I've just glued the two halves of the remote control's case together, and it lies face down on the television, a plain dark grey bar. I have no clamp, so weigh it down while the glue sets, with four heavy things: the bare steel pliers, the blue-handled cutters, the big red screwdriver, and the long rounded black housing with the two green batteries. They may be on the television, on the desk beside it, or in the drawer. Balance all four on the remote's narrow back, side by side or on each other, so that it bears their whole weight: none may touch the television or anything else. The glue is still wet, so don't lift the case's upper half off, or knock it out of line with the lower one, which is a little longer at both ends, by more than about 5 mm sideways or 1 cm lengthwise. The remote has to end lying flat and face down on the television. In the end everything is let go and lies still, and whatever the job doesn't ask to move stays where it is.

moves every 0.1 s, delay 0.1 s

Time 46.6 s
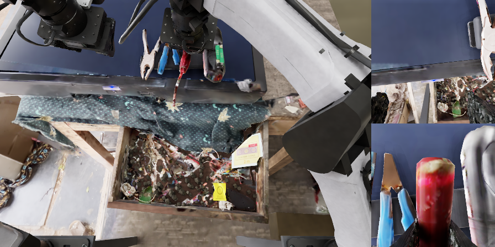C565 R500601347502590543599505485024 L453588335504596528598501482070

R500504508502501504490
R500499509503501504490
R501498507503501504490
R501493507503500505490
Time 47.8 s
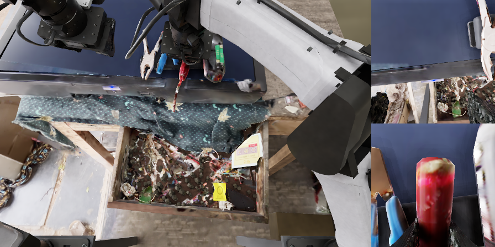C565 R499606348501590544599506485024 L453588335504596528598501482070

R503493503501501503490
R502493503501501503490
R502493502
R502493501
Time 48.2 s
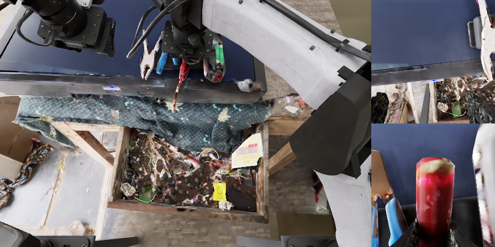C565 R500606349500590544599507485024 L453588335504596528598501482070

R501494500
R500494499
R499494499
R499494499
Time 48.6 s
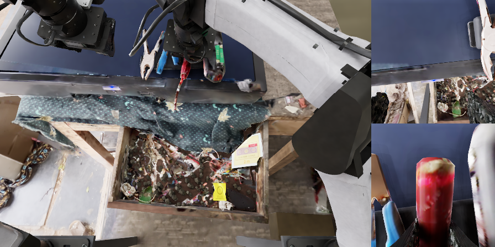C565 R501606349500590544598508484024 L453588335504596528598501482070

R498495499
R499497500
hold
hold
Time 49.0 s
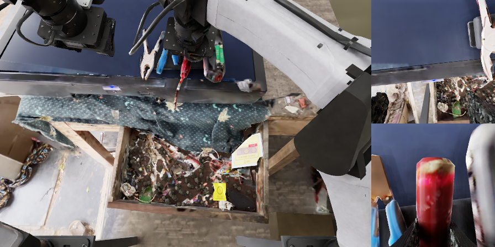C565 R501605349500590545598508484024 L453588335504596528598501482070

hold
R499500500500500500514
R499500500500500500509
R499499500500500500508
R500500501
hold
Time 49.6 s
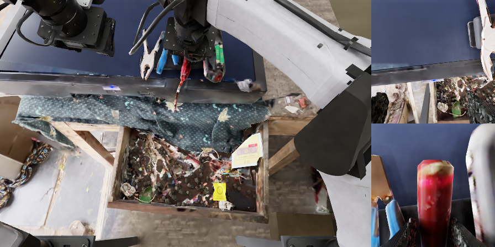C565 R501605349500590545598508484033 L453588335504596528598501482070

hold
hold
R500498499
R500496497
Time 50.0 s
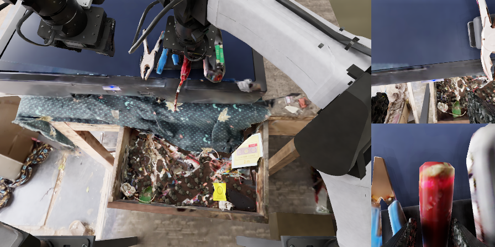C565 R500604349499589545598509484033 L453588335504596528598501482070

R501489494
R503483491
R505478484498500498504
R506478478497500497500
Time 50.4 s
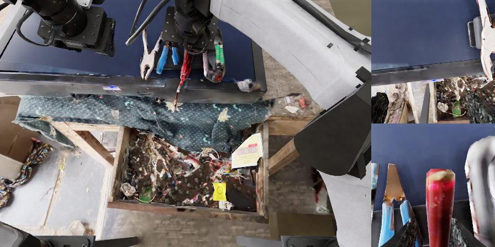C565 R500596350496588548598512485034 L453588335504596528598501482070

R508480467496500496517
R508475460496501497515
R510472456498501497522
R513477456497502497515
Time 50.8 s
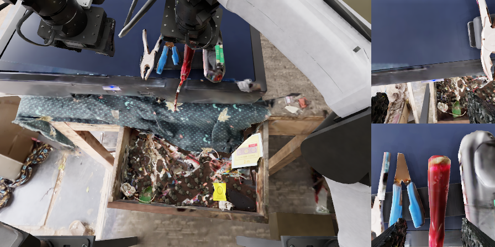C565 R500587341495588547598513486057 L453588335504596528598501482070

R514490465497502495513
R512500475496503494506
R510510485496503493500
R508514491496503493500
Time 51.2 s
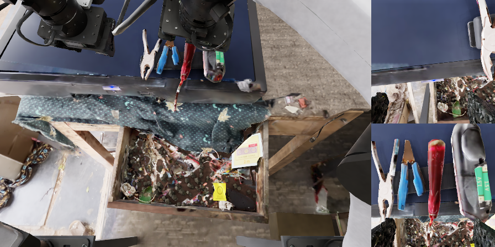C565 R502580333494588547598514486069 L453588335504596528598501482070

R507514493497502494500
R507513495497502494500
R507513495497502494500
R506510496498501495500
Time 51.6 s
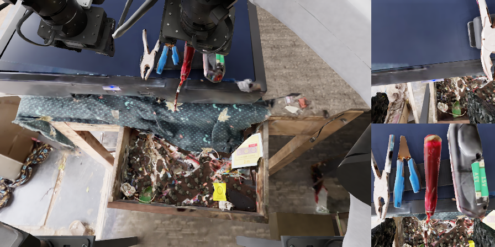C565 R502581332496588546598512485069 L453588335504596528598501482070

R505510496498501496500
R503508497498501497500
R502503498
hold
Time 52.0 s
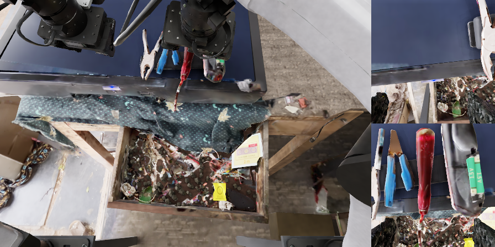C565 R504584331500589545598508484069 L453588335504596528598501482070

hold
hold
hold
hold
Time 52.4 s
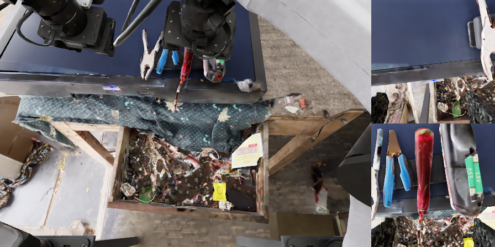C565 R504583331500589545598508484069 L453588335504596528598501482070

hold
hold
hold
hold
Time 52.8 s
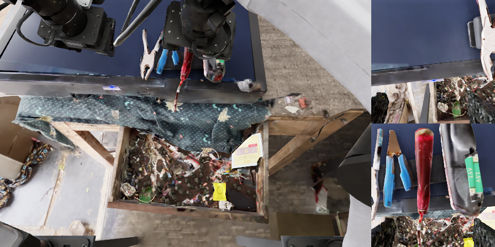C565 R504583331500589545598508484069 L453588335504596528598501482070

hold
hold
hold
hold
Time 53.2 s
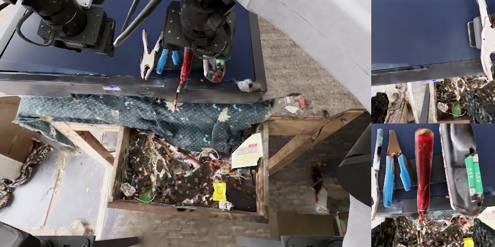C565 R504583331500589545598508484069 L453588335504596528598501482070

done
